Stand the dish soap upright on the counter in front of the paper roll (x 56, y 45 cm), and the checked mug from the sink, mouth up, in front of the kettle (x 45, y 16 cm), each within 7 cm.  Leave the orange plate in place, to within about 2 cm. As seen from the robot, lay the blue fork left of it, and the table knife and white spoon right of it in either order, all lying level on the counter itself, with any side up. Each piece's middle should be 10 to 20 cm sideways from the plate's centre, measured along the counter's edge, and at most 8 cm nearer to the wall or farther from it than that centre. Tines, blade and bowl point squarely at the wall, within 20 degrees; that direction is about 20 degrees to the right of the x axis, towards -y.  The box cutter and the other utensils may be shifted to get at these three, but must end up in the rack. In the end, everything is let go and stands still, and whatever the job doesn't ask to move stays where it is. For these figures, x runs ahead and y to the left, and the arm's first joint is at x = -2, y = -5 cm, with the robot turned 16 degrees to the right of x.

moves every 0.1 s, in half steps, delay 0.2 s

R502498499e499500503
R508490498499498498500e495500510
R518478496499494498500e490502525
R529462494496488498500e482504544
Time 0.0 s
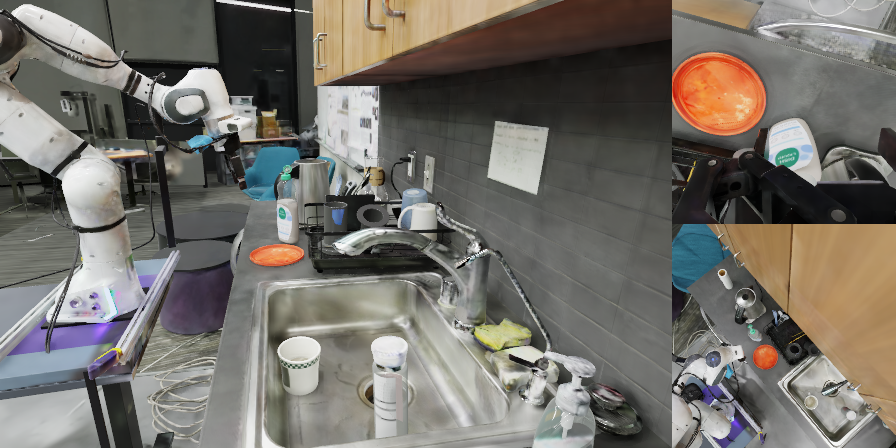C517 R428561542519597513459496591088e318469469

R540446492495484496500e476506564
R544434492493480497500e475508581
R545426493492476498500e476512595
R545422496492472498500e479514607
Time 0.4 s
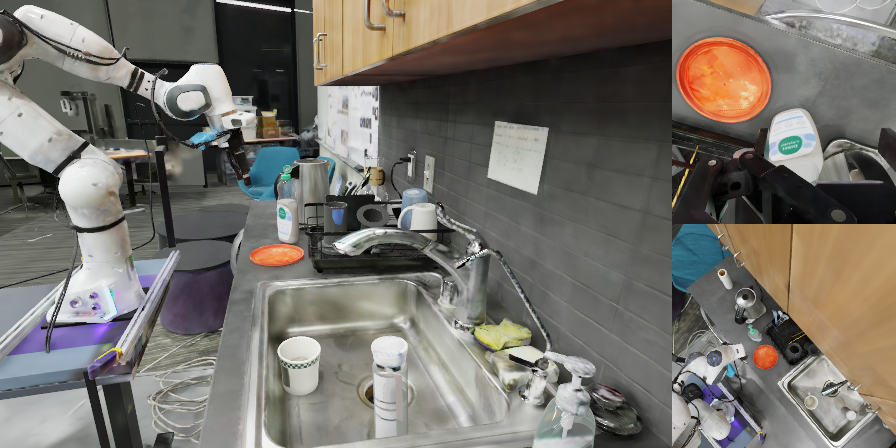C517 R432557541521597512453499589088e317469474

R545422501490466499500e487516616
R546426507490462499500e496520624
R546434514488458500500e508522631
R547442520489454502500e521524635
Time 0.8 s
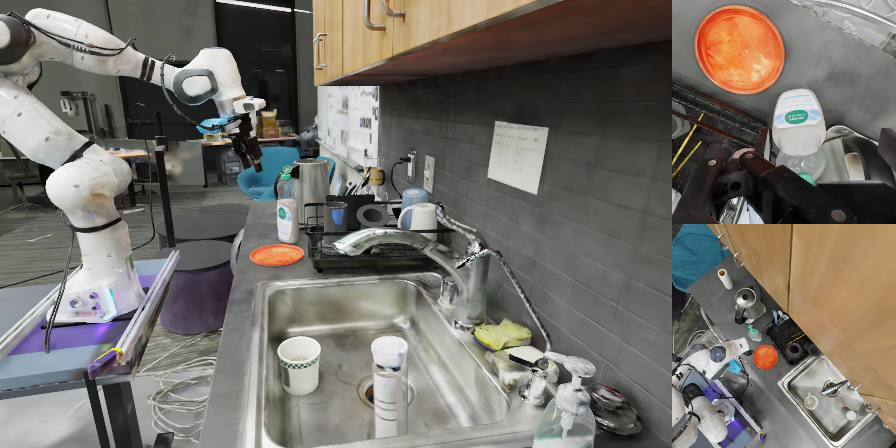C517 R440547540521597511441503581088e315470488

R548452525490452504500e535526633
R549462531493450504500e548528628
R549474534494448506500e558528622
R550482535497450507500e566528612
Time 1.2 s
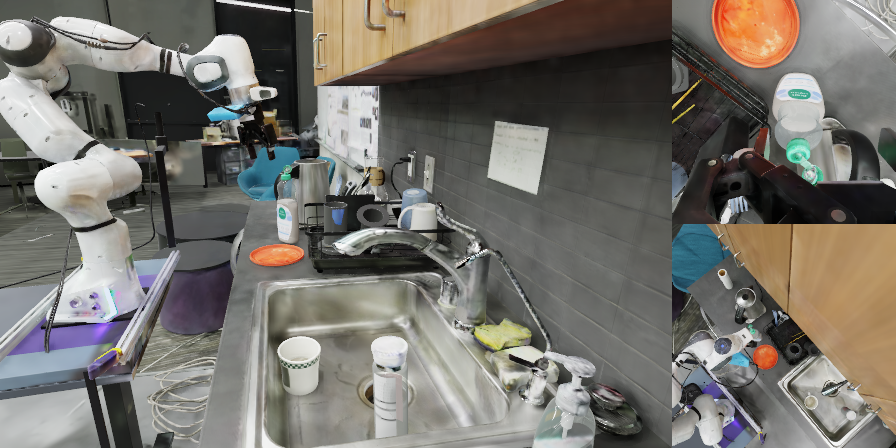C517 R447540543518598511425506565088e319473506

R549490534498452508500e569528601
R546496533500454507500e571528590
R542498531501458506500e566528577
R537500526501464506500e558526565
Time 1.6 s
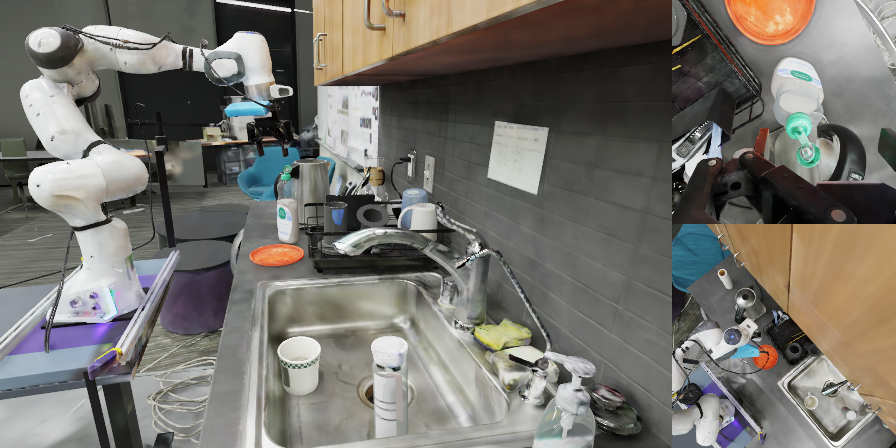C517 R455539548510599514409503542088e329475521

R530500522500472504500e547524553
R521498515501480502500e532522541
R512494512500488500500e518518529
R505492509500494500500
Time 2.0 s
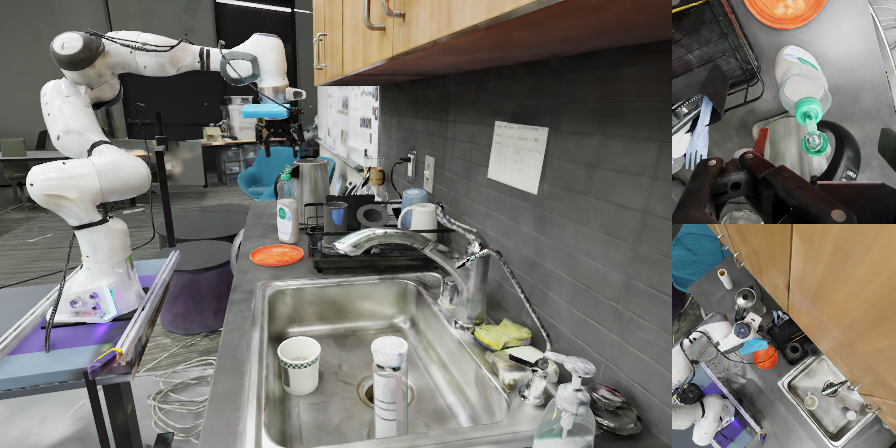C517 R460541551504599517404500527088e337477527

R502492508
R501494506
R503494505
R504496502
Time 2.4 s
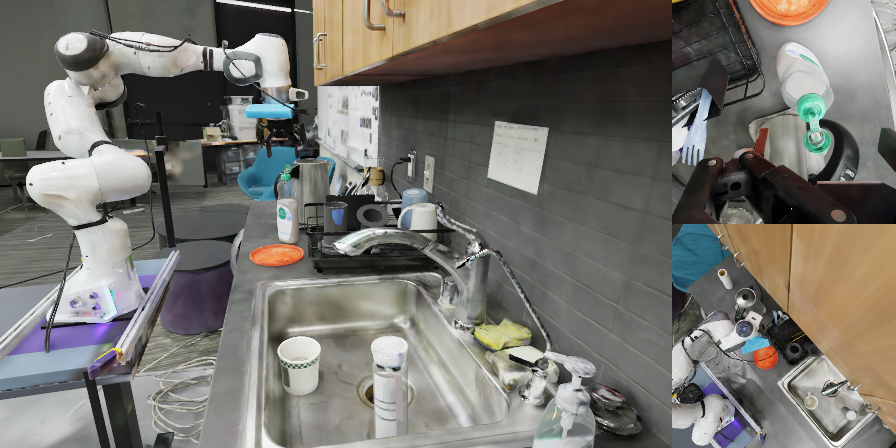C517 R460540551504598517403499525088e338478529

R504498500
R502498499
hold
hold
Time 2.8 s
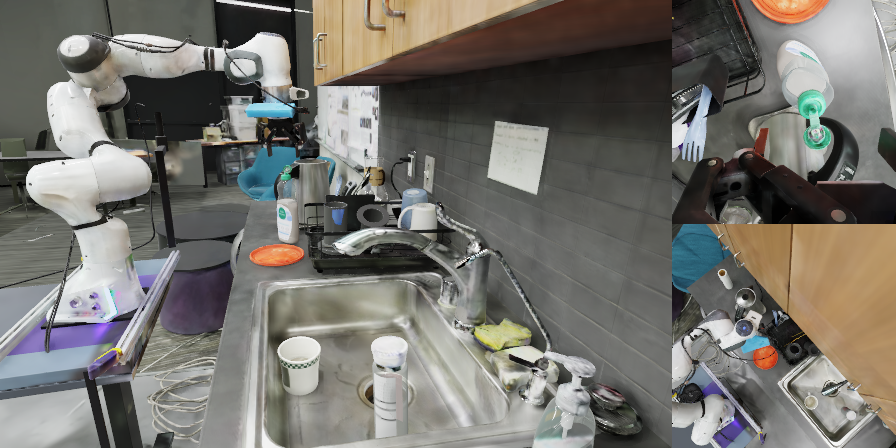C517 R460540552504599517403499525088e338479530

hold
hold
hold
R501524502500500500467
R501548502500500500467
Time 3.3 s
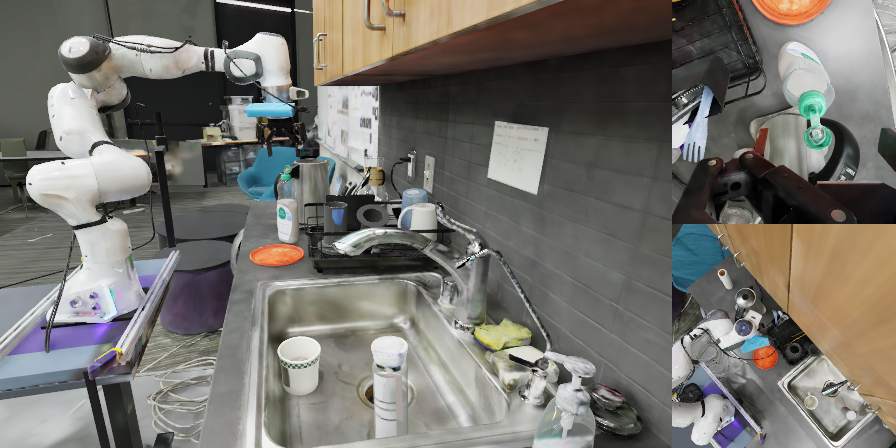C517 R460540552504599516403500525088e338479531

R503572505500500500470
R507590503501500497479
R510586501500500496489
R509578499
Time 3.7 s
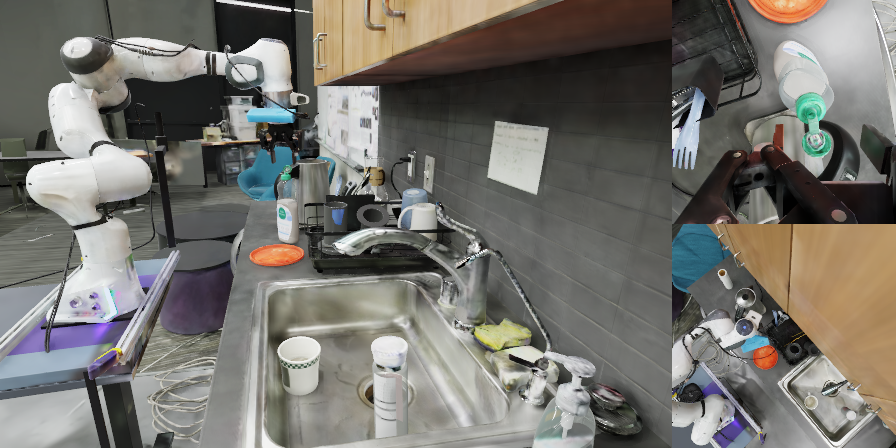C517 R460545553502599517403498524061e339480532

R508552498
R508530498
R507514496500502496460
R507508496500502496460
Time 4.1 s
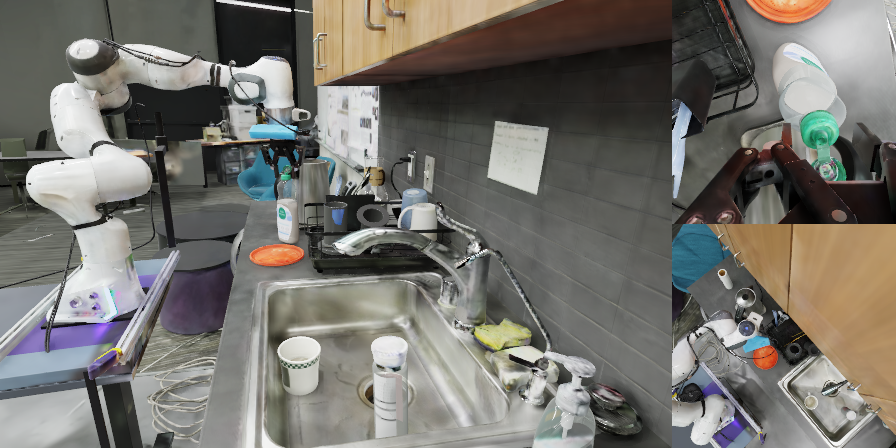C517 R460555554502599517403498524054e340481533

R505508497500502496460
R505508497500500496460
R503508498500500496468
R502510499500500496475
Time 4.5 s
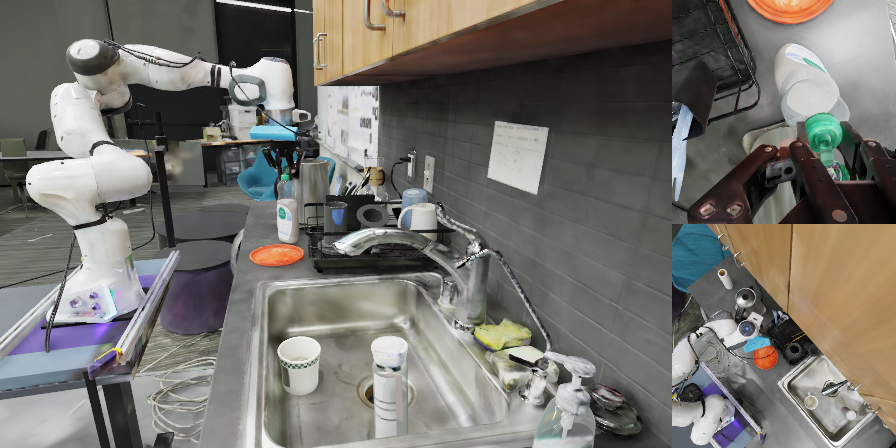C517 R461555553503599517403498525029e340481533

R499510498499500498476
R499510498499500498476
R498510497499500498476
R498508497
